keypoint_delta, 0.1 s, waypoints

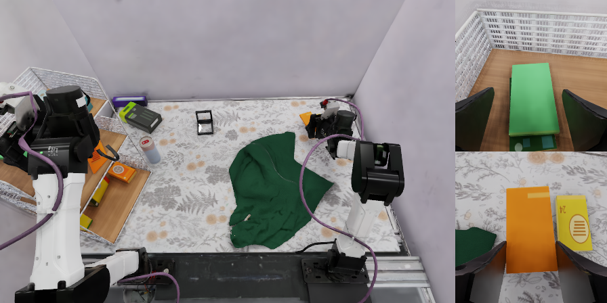R 333 830 663, -23 40 89, 97 1 24, 53. L -473 448 321, -99 8 11, 11 5 99, 84. Camera 903, -2 84 55, 100 3 0

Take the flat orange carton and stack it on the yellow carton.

R529507520536501508459500490 L505505503500495497500501505
